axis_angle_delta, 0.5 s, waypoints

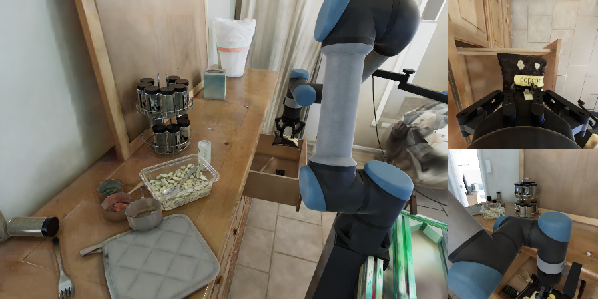R 320 -451 216, 1 0 -100, -99 -16 0, 36. Camera 188 651 799, 32 -79 -53, -92 -40 4

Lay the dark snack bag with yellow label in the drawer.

position: 0.3 0.3 -12.0; rotation: 0.92 0.32 0.22 0.4; gripper: 3.6
